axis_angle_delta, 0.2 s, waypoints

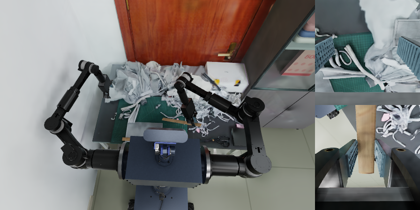R 333 -206 213, -25 -39 -88, 90 -43 -7, 25. L 568 425 198, 17 0 -98, 98 -9 17, 82. Camera -172 14 1360, 48 3 -87, 5 -100 -1

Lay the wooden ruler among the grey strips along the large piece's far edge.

right position: 1.1 5.0 -2.6; rotation: 0.75 -0.28 0.60 10.7; gripper: 0.0
left position: 0.0 0.0 0.0; gripper: 8.4
